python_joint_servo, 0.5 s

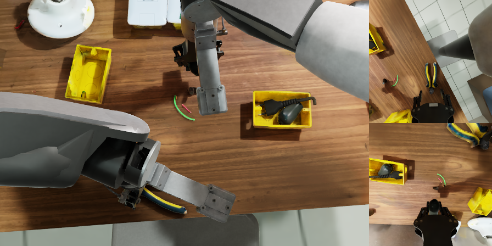R joints 104 9 -121 -69 7 -43 63, 459 -16 83, 0 0 -100, -13 99 0, 30. L joints -126 26 128 -132 -71 50 -26, 234 78 86, 0 0 -100, -93 36 0, 62. Camera 153 -4 850, 24 1 -97, 2 -100 -1
right.servo_j([1.823, 0.155, -2.119, -1.205, 0.130, -0.752, 1.099])
right.gripper.move(0.030)
left.servo_j([-2.196, 0.455, 2.241, -2.307, -1.233, 0.866, -0.461])
left.gripper.move(0.062)

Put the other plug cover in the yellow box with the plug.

right.servo_j([1.872, 0.144, -2.169, -1.215, 0.166, -0.761, 1.069])
right.gripper.move(0.000)
left.servo_j([-2.207, 0.456, 2.239, -2.308, -1.234, 0.863, -0.477])
left.gripper.move(0.063)
